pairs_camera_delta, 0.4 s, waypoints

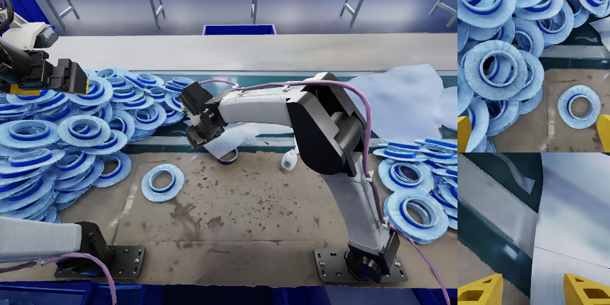R -94 -51 687, -30 20 93, 80 -49 36, 41. L -359 -133 423, 1 15 99, 100 -1 -1, 93. Camera 573, -1 -60 -80

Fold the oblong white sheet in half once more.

R: position x=+7 y=+16 z=+13 rotation rx=-1.1 ry=+1.7 rz=+0.3 grip=-1 | L: position x=+0 y=+0 z=+0
